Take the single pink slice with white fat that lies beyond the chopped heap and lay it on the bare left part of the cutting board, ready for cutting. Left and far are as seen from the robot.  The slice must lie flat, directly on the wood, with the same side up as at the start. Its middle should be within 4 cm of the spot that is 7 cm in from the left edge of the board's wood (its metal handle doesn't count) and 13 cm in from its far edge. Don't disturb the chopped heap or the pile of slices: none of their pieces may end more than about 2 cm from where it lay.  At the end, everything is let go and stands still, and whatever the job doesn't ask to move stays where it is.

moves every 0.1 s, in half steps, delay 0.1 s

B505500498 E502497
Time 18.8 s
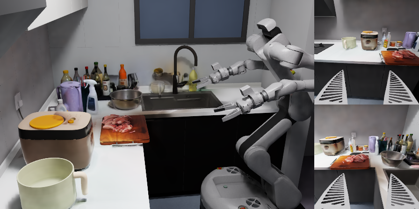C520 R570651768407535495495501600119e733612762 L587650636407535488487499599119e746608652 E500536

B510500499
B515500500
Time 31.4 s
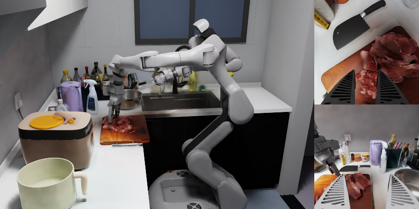C520 R473651760407535495495501600119e637612753 L435683709483598509547500588063e493570643 E500536

L497502514
L497502508
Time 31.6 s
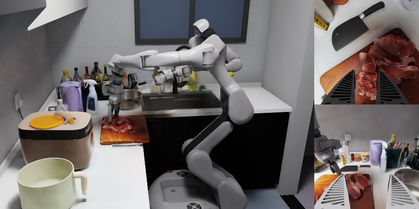C520 R473651760407535495495501600119e637612753 L435683710484598509546499589063e493570646 E500536

L500502504e503488516
Le501488512
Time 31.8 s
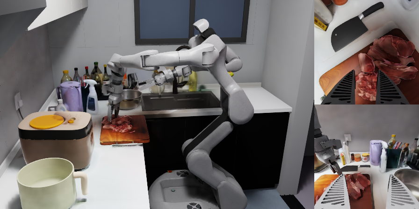C520 R473651760407535495495501600119e637612753 L435684710484598509547500588063e493569647 E500536

L495494508
L499496510
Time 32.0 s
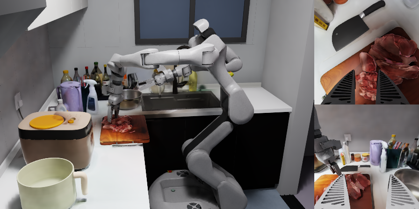C520 R473651760407535495495501600119e637612753 L434684710484598508547500588063e493568648 E500536

L501498508
hold
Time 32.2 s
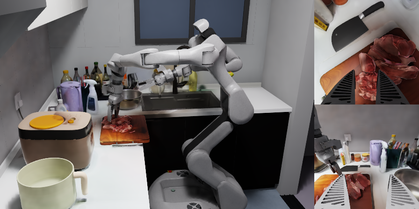C520 R473651760407535495495501600119e637612753 L434683711484598509547500588063e493568648 E500536

hold
hold
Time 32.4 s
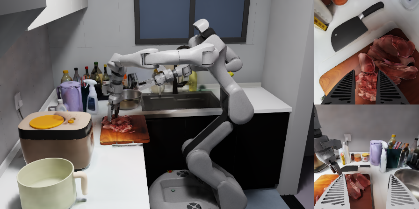C520 R473651760407535495495501600119e637612753 L434683711484598509547500588063e493568648 E500536

hold
L498522504
L497544506500504500500
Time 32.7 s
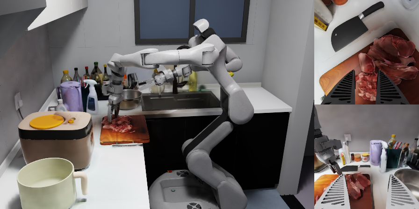C520 R473651760407535495495501600119e637612753 L434684711484598509547499588063e493568649 E500536

L498554502
L502552500
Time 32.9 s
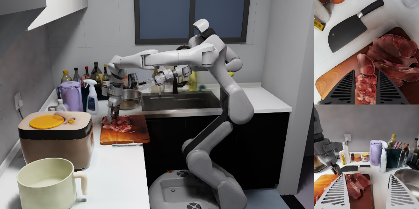C520 R473651760407535495495501600119e637612753 L434689712484598510548499588063e493571651 E500536

L502542498
L500534498
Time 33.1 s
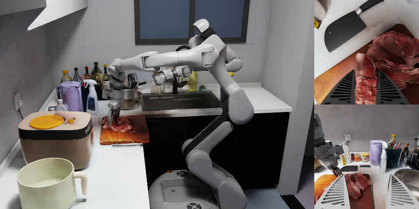C520 R473651760407535495495501600119e637612753 L434693712484598510548499588063e493573652 E500536

L498524498
L498520498
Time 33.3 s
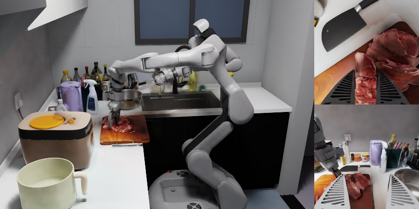C520 R473651760407535495495501600119e637612753 L434695712484598510548499588063e493574652 E500536

L498512496
L498508496
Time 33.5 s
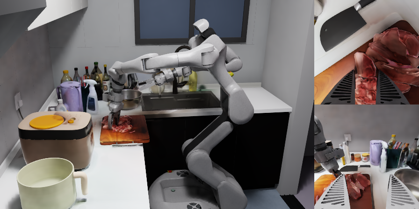C520 R473651760407535495495501600119e637612753 L434697712484598510548499588063e493575653 E500536

L498504496498500500495
L498504496498500500495
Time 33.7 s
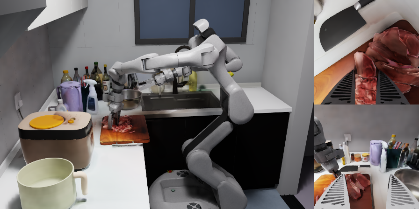C520 R473651760407535495495501600119e637612753 L434697712484598510548499588062e494575653 E500536

L498502496500500500494
L501502494500500500494
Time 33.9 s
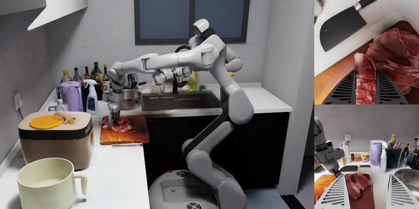C520 R473651760407535495495501600119e637612753 L434697712484598510548499588057e494576654 E500536

L500502496498500500494
L500500500498500500494
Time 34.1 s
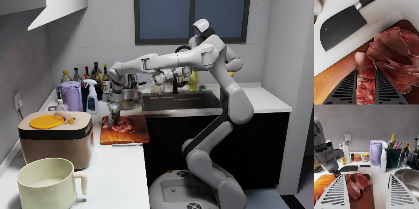C520 R473651760407535495495501600119e637612753 L434697712484598509548499588052e494576653 E500536

L500500500500500500494
L500500498500500500494
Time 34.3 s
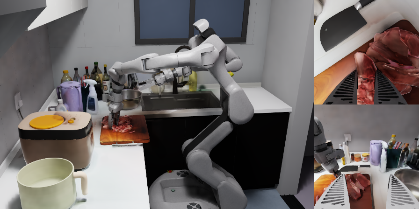C520 R473651760407535495495501600119e637612753 L434697712484598509548500588048e494576654 E500536

L500500500500500500494
L498500500500500500494
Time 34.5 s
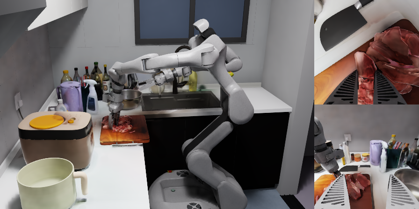C520 R473651760407535495495501600119e637612753 L434698712484598509548500588044e494576654 E500536

L498500500500500500494
L500500500500500500494
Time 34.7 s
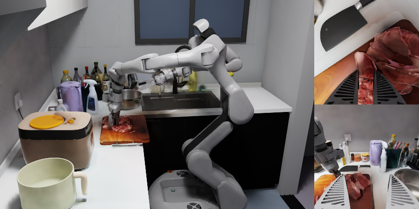C520 R473651760407535495495501600119e637612753 L434698712484598509548500588042e494576654 E500536

L502500500500500500495
L502500500500500500495
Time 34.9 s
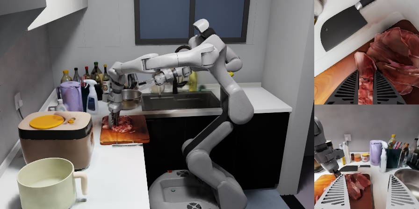C520 R473651760407535495495501600119e637612753 L434698712484598509548500588041e494576654 E500536

L502486502500500500507
L500472502
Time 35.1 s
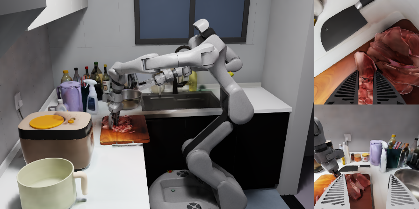C520 R473651760407535495495501600119e637612753 L434697711484598509548500588041e494575653 E500536

L498446502
L500428500
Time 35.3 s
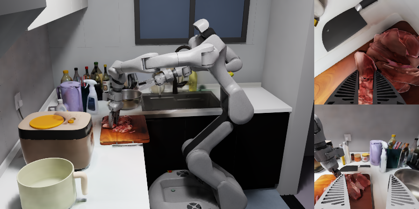C520 R473651760407535495495501600119e637612753 L434693712484598509548500588040e493573652 E500536

L498450500
L496480498
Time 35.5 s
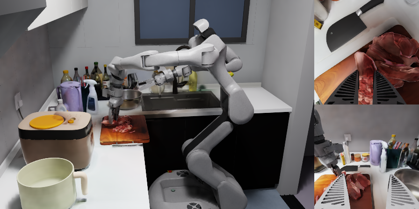C520 R473651760407535495495501600119e637612753 L434688712484598509548500588040e493571651 E500536

L500496498
hold
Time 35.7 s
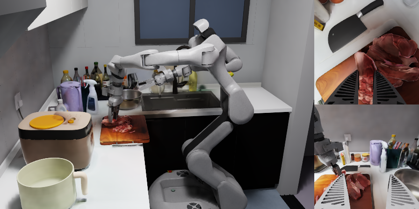C520 R473651760407535495495501600119e637612753 L434687712484598509548500588040e493570650 E500536

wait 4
L516498475
L531496449
L525496448
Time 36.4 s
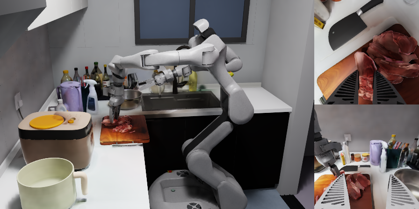C520 R473651760407535495495501600119e637612753 L437686709485598508549500587040e493569646 E500536

L523498448
L529502442
